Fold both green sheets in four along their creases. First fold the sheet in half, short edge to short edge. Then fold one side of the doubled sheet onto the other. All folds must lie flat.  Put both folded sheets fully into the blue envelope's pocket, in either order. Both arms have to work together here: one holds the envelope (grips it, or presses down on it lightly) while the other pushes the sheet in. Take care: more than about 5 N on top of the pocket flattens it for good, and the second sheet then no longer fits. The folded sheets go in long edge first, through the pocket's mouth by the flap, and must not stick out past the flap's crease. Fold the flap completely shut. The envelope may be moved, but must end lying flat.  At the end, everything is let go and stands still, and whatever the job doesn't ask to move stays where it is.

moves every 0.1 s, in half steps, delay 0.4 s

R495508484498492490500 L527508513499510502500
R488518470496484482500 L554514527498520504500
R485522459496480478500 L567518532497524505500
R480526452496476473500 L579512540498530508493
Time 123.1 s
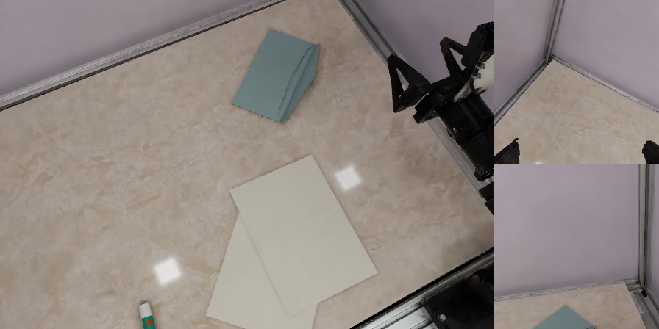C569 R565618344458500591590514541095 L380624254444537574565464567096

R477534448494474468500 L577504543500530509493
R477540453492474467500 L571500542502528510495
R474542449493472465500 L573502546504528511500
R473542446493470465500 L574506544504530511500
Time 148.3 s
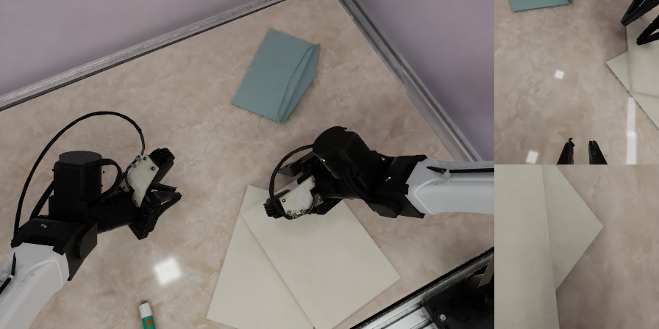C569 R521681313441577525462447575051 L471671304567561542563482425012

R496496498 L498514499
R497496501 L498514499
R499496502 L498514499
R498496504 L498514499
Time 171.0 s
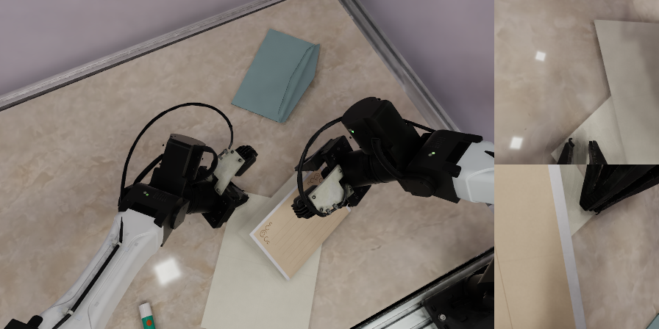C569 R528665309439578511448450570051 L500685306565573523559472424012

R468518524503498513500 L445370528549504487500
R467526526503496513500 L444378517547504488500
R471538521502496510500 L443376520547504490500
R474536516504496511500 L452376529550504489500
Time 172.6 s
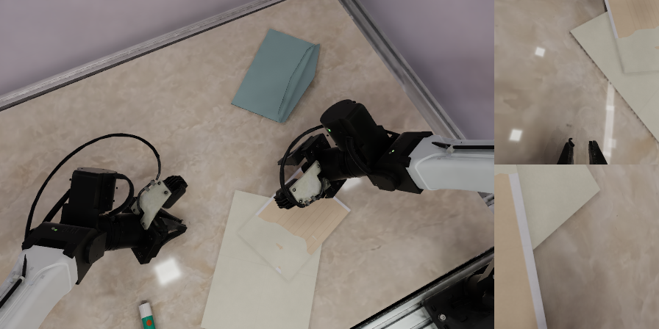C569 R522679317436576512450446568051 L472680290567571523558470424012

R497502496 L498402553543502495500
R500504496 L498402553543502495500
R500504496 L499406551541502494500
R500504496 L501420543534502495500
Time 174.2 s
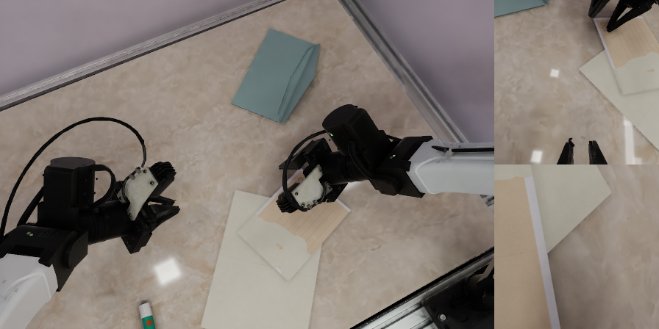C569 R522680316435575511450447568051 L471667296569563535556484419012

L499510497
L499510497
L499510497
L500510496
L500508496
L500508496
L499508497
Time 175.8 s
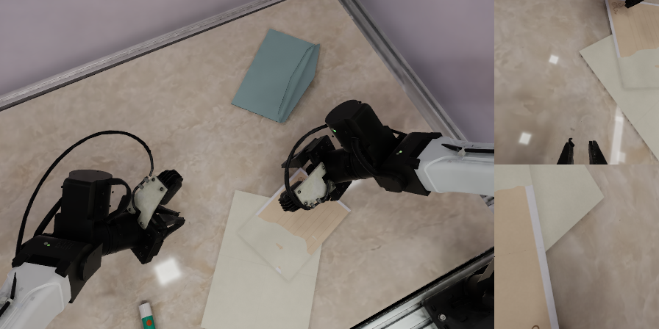C569 R523675315435575511450447569051 L473674292562571535567476429012

R510472543465544512500 L516478486489452499500
R507472544465544512500 L516478486491452500505
R507474544465546512500 L515476483491452500500
R509478545463546511500 L513478479488452501505
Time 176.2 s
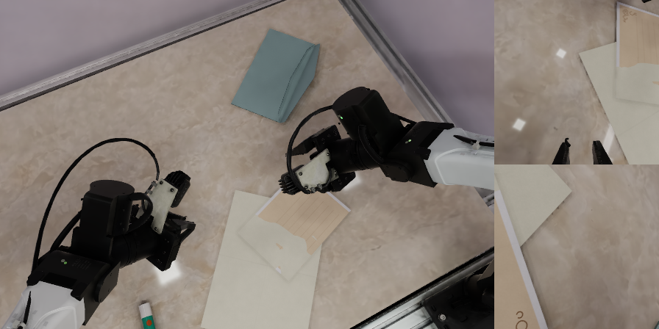C569 R524671318435575512462455581051 L477672289553574541579474445019

R510480543463546511500 L512480477487452500500
R511480546463546511500 L508482475486450502505
R511480544463546511500 L510480476486450502500
R511478544463546511505 L511474479487450503505
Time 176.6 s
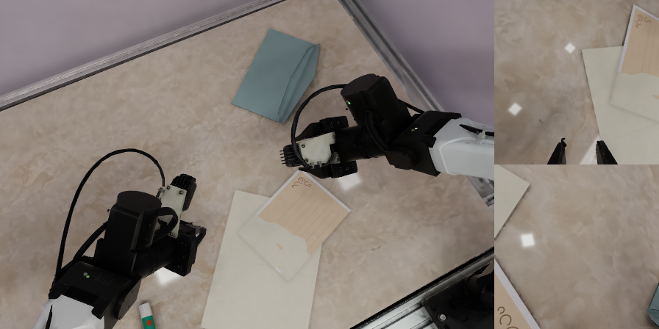C569 R526670324434574514483467593051 L481672287544578544588472463024

R511478544463546511505 L513466484488450501500
R511478546464546509500 L513464488491450500505
R511478544464546509500 L512470486490450502500
R513480545464546509500 L510480480487450503505
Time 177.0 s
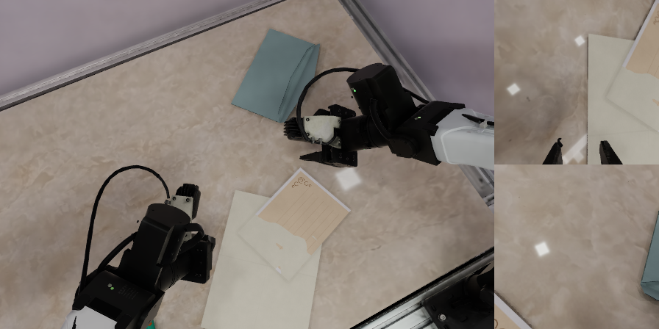C569 R529669329434573516505483598051 L484674282533584543594472484030

R514480543465546512500 L511488479485452504500
R515480546465546512500 L510496476482450504505
R515480546465546512500 L506508474481450506500
R512478547465546512500 L504512470479450507505
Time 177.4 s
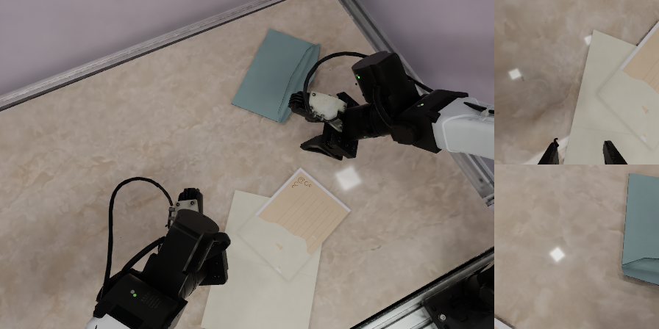C569 R530668334435574518526499596055 L488671280524587543596472504035

R512478547466546510500 L505510469480450508500
R513478545464546509500 L505506471480452508505
R516480544464546509500 L504504470480452508500
R518480545464548509505 L503506468480452508505
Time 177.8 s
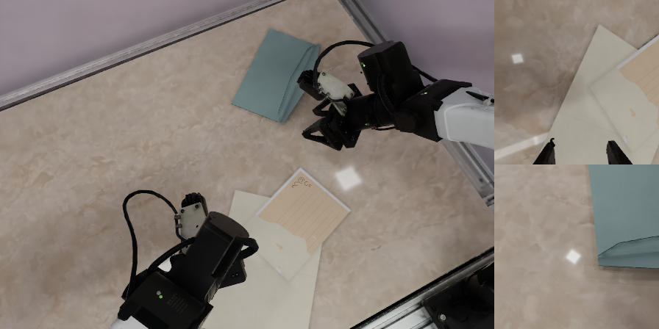C569 R533668340436574520546516587055 L492669277515590540593473525041

R519482543464548509505 L502506465479450510500
R519482543464546509500 L501508462479452510505
R518480545464546509500 L503506463479452510500
R518480545464546509500 L500508460478452512505
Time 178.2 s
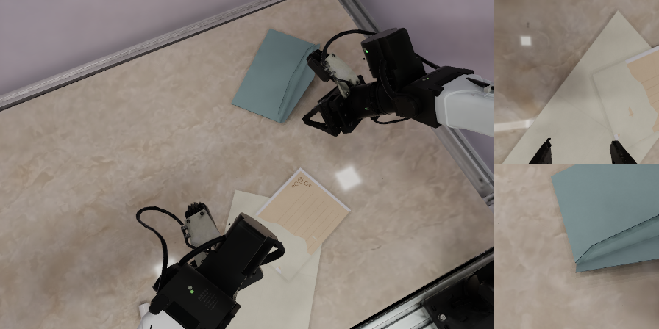C569 R534667345437574522562532572056 L496669274508594533586477545046

R519480543464548509500 L499506462478452512500
R520482541464546509500 L494522468485464512500
R520482541464548509500 L486536470487476512500
R521482542464548509500 L480532477493486510500
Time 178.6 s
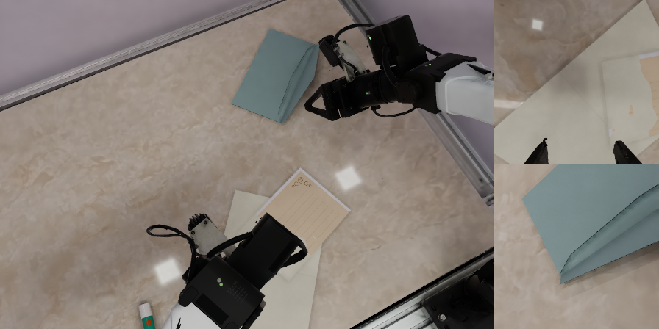C569 R536667351438575523574545551059 L500670271501597525576483563051

R521482542464548509500 L481524484496490509500
R521482542464546509500 L483518485496494509500
R521482542464546509500 L486514488498496508500
R522482540464546509505 L486514488498496508500
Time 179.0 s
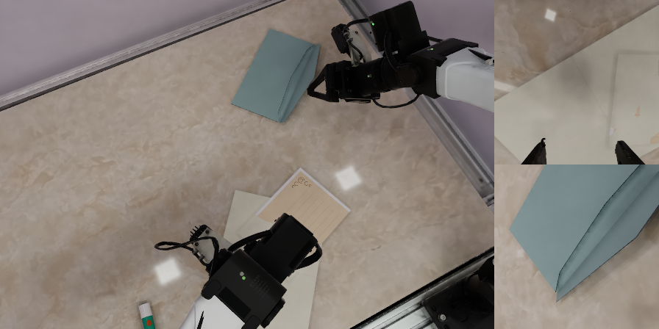C569 R538666356440577523580555526059 L502672269496598519565488575054

R521482538464546509505 L486514488498498508500
R520490535467542508500 L487512491498498508500
R520498532470540505500 L491506496
R516508522479528503500 L496500498
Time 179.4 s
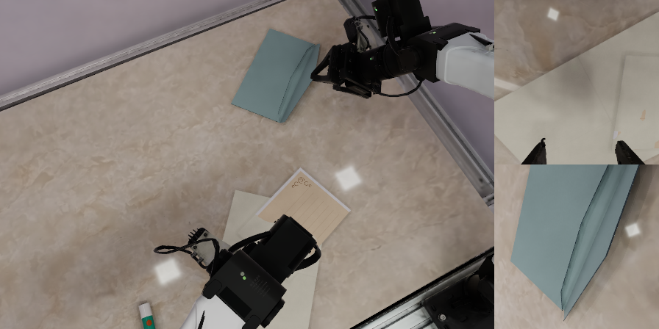C569 R540665362441578523580560499060 L501673268495598518564489576054

R513512513487518500500 L496500498
R511508510494510499500
R511506510498506499500
R510508512
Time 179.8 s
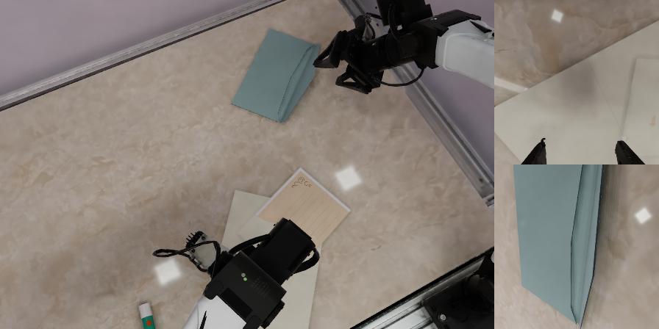C569 R542666366443579523575562475064 L500674267493598517563491577054

R510512512
R511516510
R512512508
R513508506
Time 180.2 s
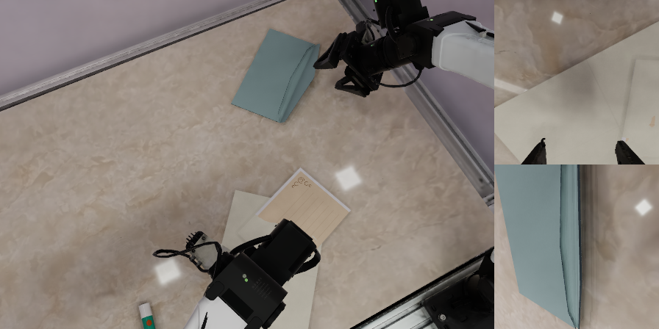C569 R542668366443579521573561468064 L500674267492598518563491577054

R512504508
R510502507
R511502505
R507504504
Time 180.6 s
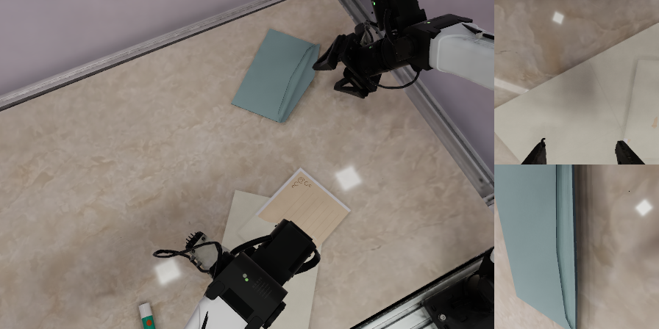C569 R542670366443579521573561468064 L500675267492598517563492577054

R504502500
hold
hold
hold
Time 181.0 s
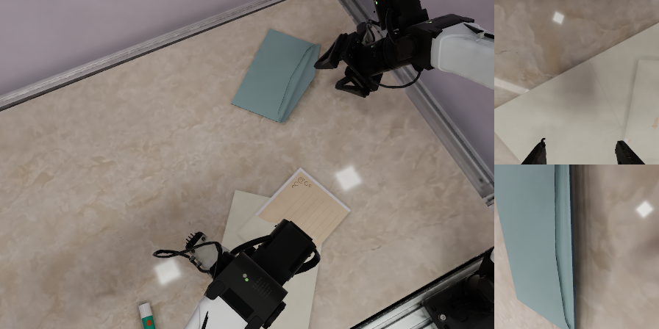C569 R543670367443579522572561468064 L500675267492598517563492577054

R484518505501502498486
R470532510501504498486
R461540512501504498490
R464530509
R464516509
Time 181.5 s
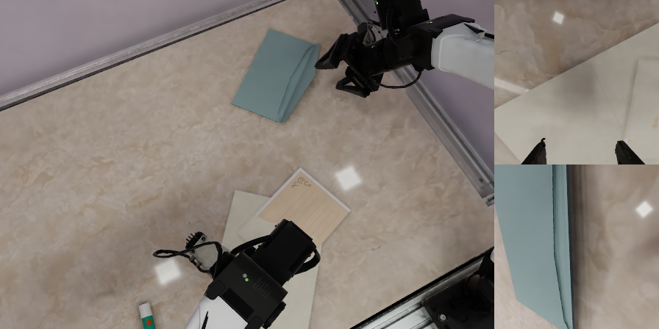C569 R543670367443579523572561467062 L500675267492598517563492577054

R467506512
R470504516505500503494
R470506514505500503494
R469502513
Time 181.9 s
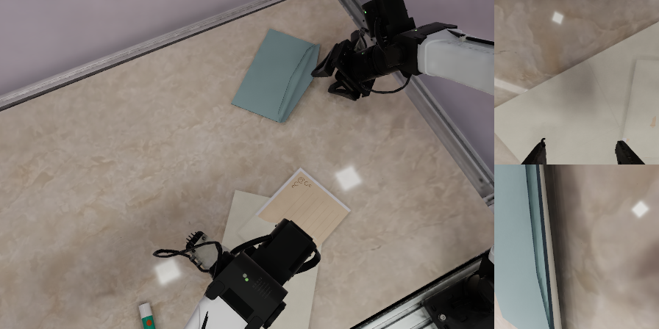C569 R541677368445581522573559465051 L500674267492598517563492577054

R468496515507498504500
R470494516507498504500
R470496516507498504500
R470496514
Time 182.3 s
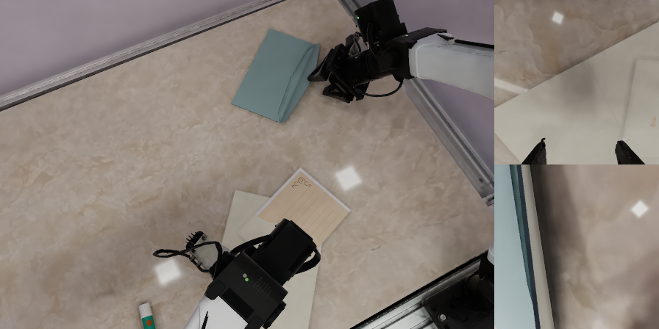C569 R540681369446581522573558464045 L500674267492598517563492577054

R475496510
R477496506
R480496504
R480496504
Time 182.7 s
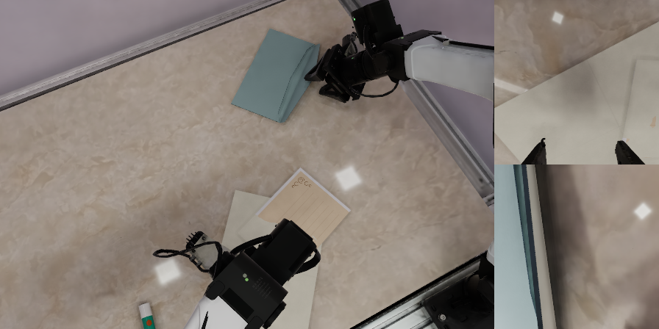C569 R538682370445580524572560465045 L500674267492598517563492577054

R481498502
R484498501
R489498499
R496498500
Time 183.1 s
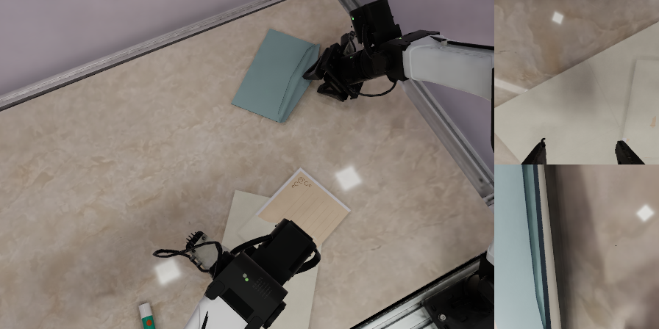C569 R537682371444580524572561466045 L500674267492598517563492577054

hold
hold
hold
hold
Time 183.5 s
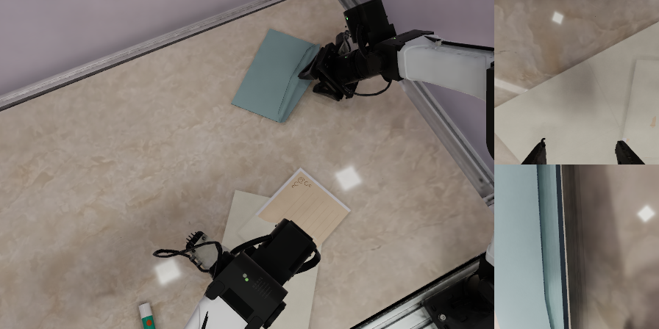C569 R535682371444579524572561467045 L500674267492598517563492577054

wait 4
R502496501500500500486
R502494501500500500485
R502492501500500500480
R501488503502500501489
R500486504502500501483
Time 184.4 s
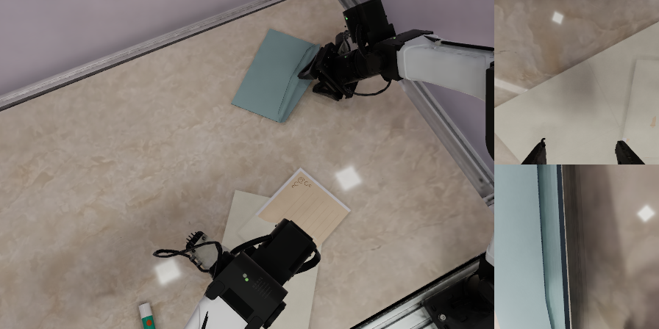C569 R535682371444580524572561466043 L500674267492598517563492577054

R500484504502500501489
R499482506502500501484
R499480506504500502490
R500476504
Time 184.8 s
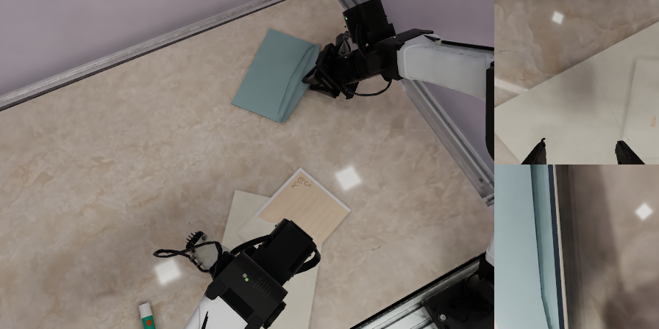C569 R535682370445580523572560466019 L500674267492598517563492577054

R503478499
R492478489503500504500
R481476479506500510500
R469476469507500513500
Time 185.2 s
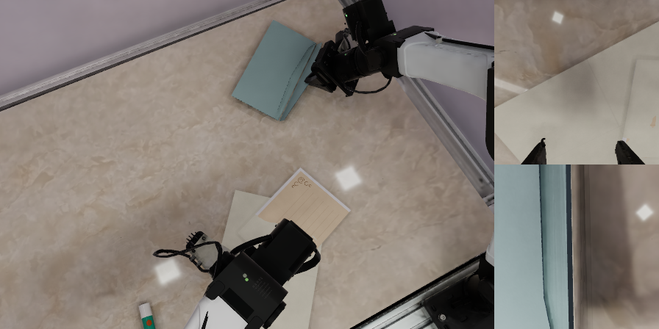C569 R535681371445580523573560466001 L500674267492598517563492577054

R462478456510500516500
R455476446510500516500
R452476444510500516500
R450476443509500518500
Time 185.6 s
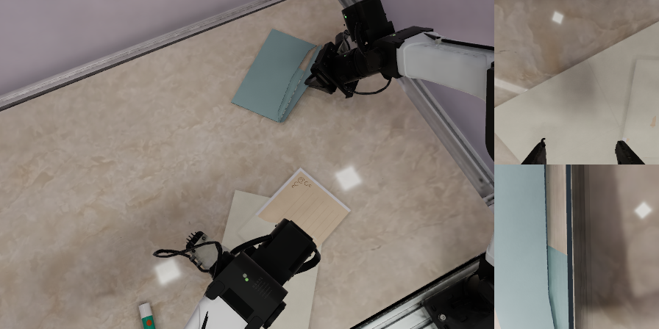C569 R534681370445580523572560465001 L500674267492598517563492577054

R447476444511502519500
R447476444511502519500
R447476442511502519500
R447476442511502519500
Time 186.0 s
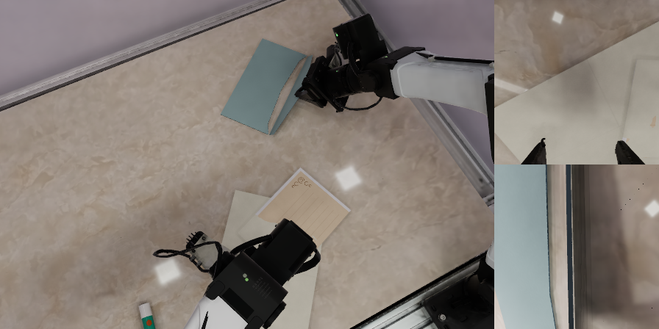C569 R528682362441577524570564467001 L500674267492598517563492577054

R448476443511504519500
R450476443510504521500
R451476446511504519500
R453476447511504519500
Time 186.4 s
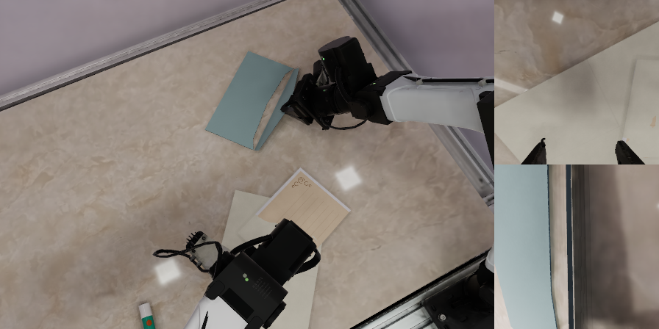C569 R520682353437573526567568470001 L500674267492598517563492577054

R456478449511504519500
R460476451510502521500
R463478454511502519500
R467478459511502519500
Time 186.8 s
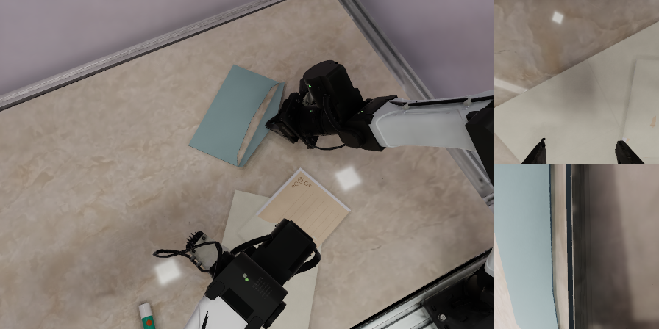C569 R512682344433569528562573471001 L500674267492598517563492577054

R468478461511502519500
R479480478509504518500
R489482495508504515500
R497484505508504511514
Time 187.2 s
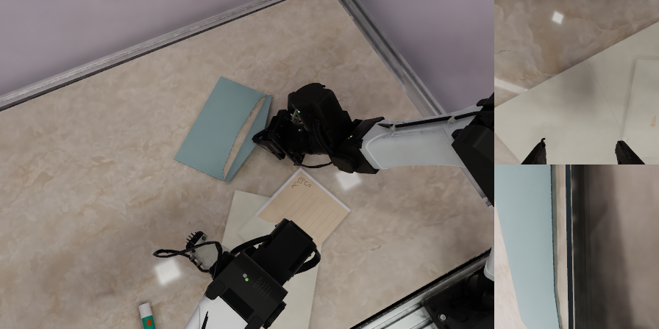C569 R506683336429564529558577473001 L500674267492598517563492577054

R502488505507504508509
R505494503504504506514
R505496503504502504505
R518490496504502504505
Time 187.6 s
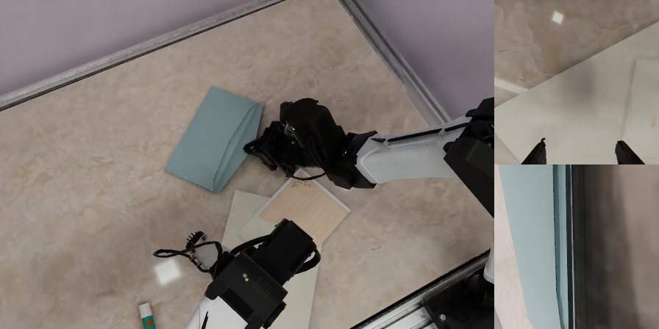C569 R502682332426560530554580474001 L500674267492598517563492577054

R529482492504502504500
R538472488
R532450489505500507500
R522448496507500508500
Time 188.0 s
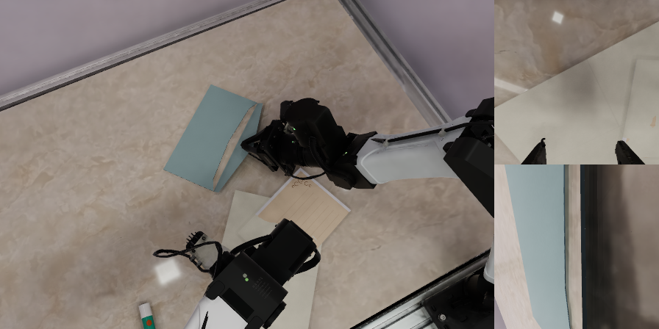C569 R502681332426559531553581474015 L500674267492598517563492577054

R514448503508506497495
R511454505506512483495
R512458504505516471494
R509452504505518467500
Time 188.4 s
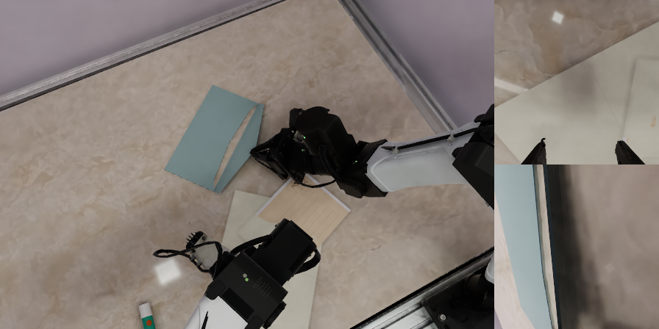C569 R507682328426560531554580474015 L500674267492598517563492577054

R505448503508520466491
R513454502505522462493
R519468503504518470500
R519476503502514479500
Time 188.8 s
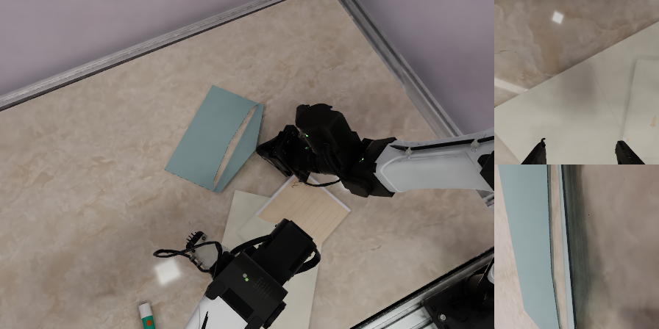C569 R508678329432564536558577472009 L500674267492598517563492577054

R521482504502508487500
R513480505503506495500
R504470506
R499468506
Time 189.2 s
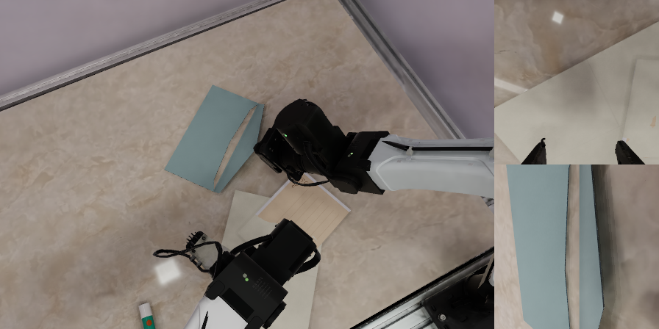C569 R507674328444572541567568470000 L500674267492598517563492577054

R497468505
R494474504
R495486502
hold
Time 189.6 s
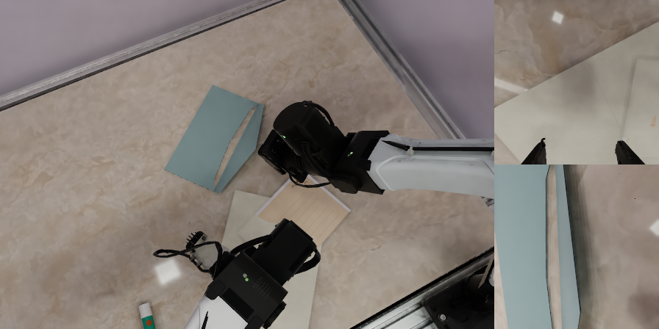C569 R510675328450575542569565468000 L500674267492598517563492577054

R501506498
R501506498
R501506498
R501504498
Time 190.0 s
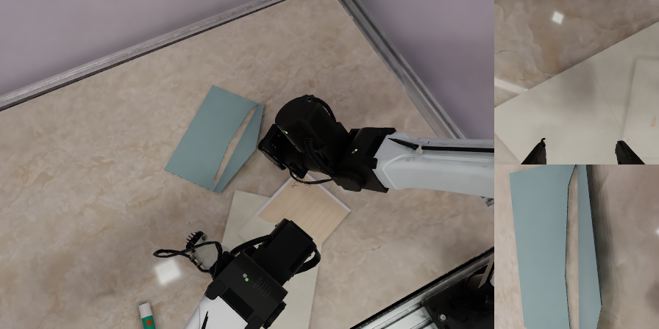C569 R510670329448573544568567469000 L500674267492598517563492577054

R501504498
R501504498
R501504498
R501504498
R500504500
R500504500
R500504500
R501504498
R500504500
R500504500
R501504498
R500474500
R500444500 L500498500
R511446492503486495514
R520448488511470492506 L500496500
R532466480515458488507 L499496502
R542490474518450482500 L499494502
R556510474516446477505 L499494502
R559518472516444477500 L500496500
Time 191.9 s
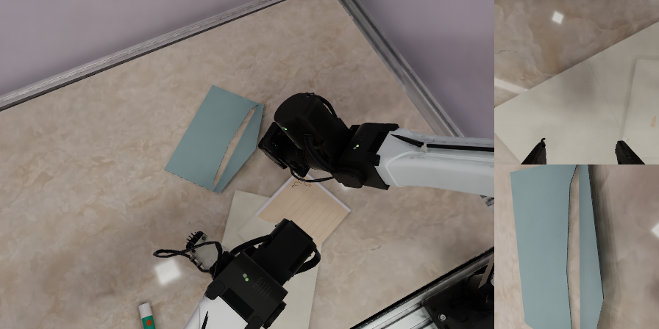C569 R510667328449574543570565470005 L500674267492598517563492577054

R555512472518442478500 L500496500
R551508470519442480500
R549506469519442480505
R549508469519442480505
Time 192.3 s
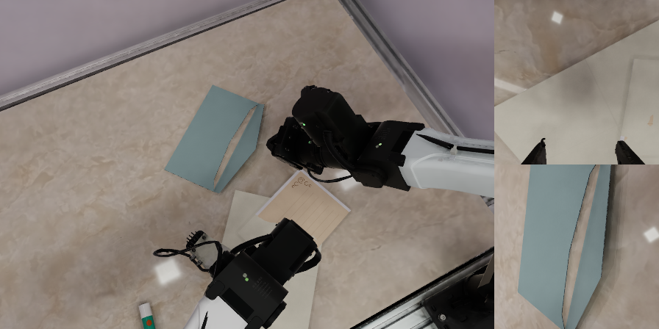C569 R514664325445574538577563490007 L500674267492598518563491577054

R552510468518442478506
R552514468518440478500
R555514467518440478505
R556516465517440479500
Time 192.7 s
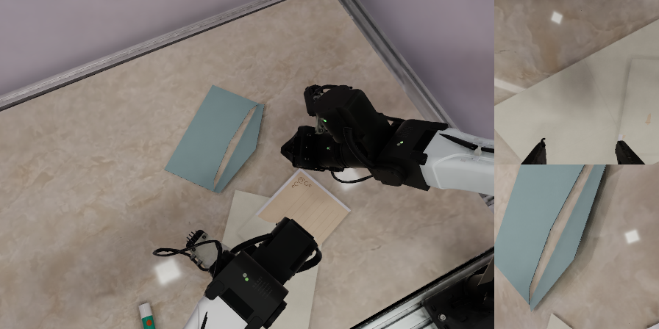C569 R520664323443576530582555514011 L500673267492598518563491577054

R556516464515440479505
R555514463515440479500
R555514463515440479500
R556516461514440480500
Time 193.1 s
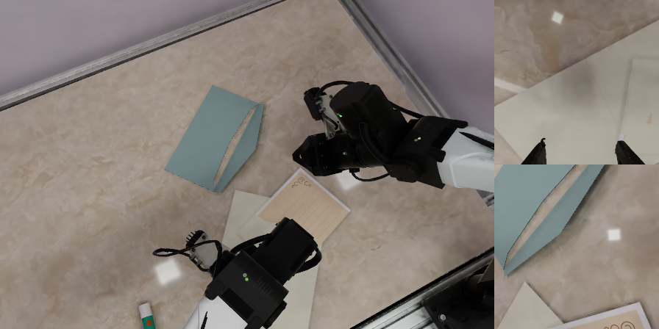C569 R526664320444579523580545539017 L500673267492598517563491577054

R556516459514440480505
R557518457513440479505
R556518459513442479506
R554520460512444481500
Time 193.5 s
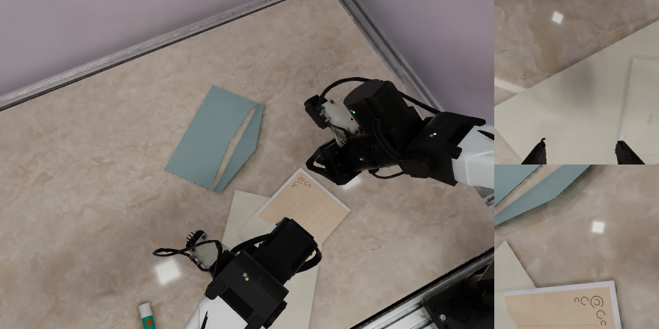C569 R533665317446583517571534562021 L500673267492598517563492577054

R544518466507458486500
R532526471501470489500
R520528479498482495500
R515532483495490497500
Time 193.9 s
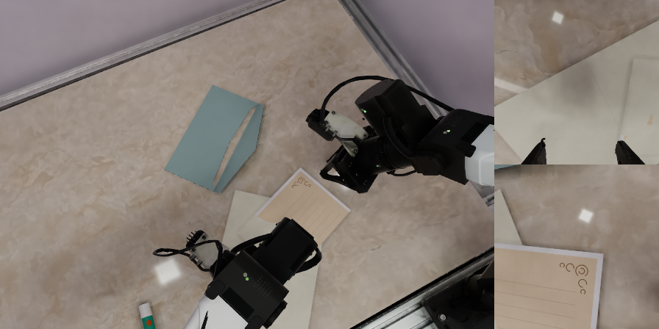C569 R539665314450586511556522580027 L500673267492598517563492577054

R514534485494494499500
R509532491496496500500
R505532494
R503532495
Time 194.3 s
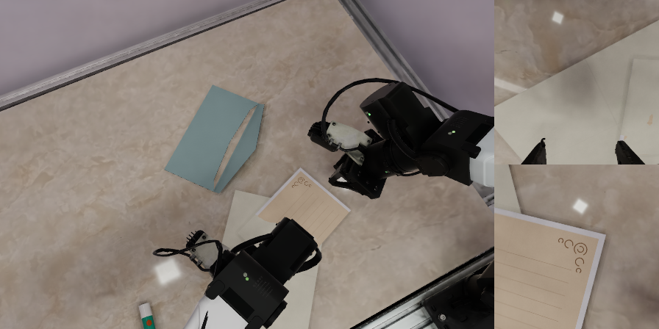C569 R542667311454588508546516588028 L500673267492598517563492577054

R502526496
R502520496
R502516496
R504514496
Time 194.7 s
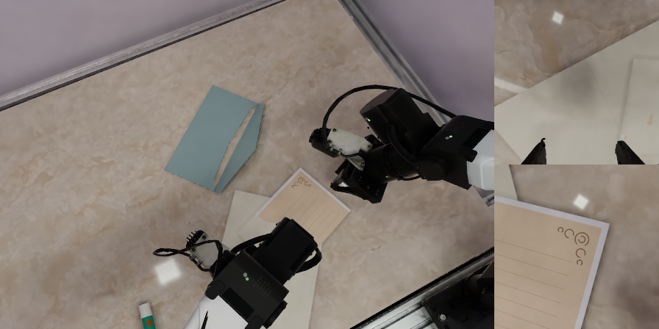C569 R543670310455589507545516588028 L500673267492598517563492577054

R505516494
R505514494
R503508495
hold
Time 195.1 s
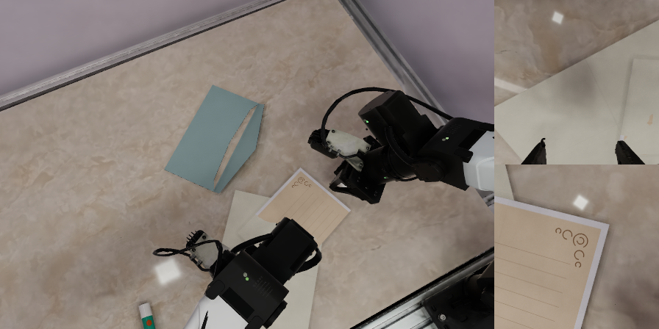C569 R543671311454589507545516588028 L500673267492598517563492577054

hold
hold
hold
hold
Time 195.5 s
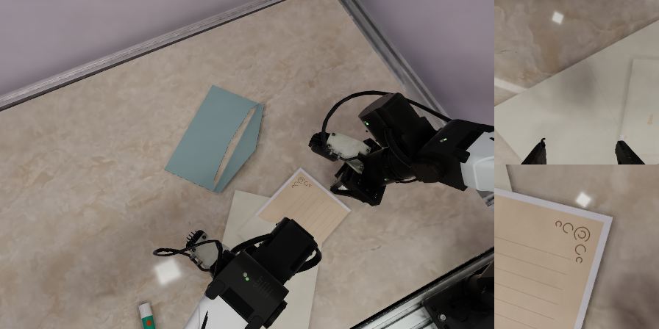C569 R544673310454589505544517588028 L500673267492598517563492577054

R502512501
R499522502
R499532502
R498534504
R495532506
R494530508
